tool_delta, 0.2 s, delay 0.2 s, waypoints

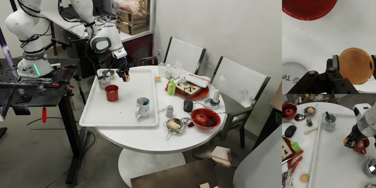R -94 687 1122, 26 96 -10, 34 1 94, 45. Camera 828, 0 59 81, 100 0 0

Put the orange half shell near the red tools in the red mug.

R535475474499491499460
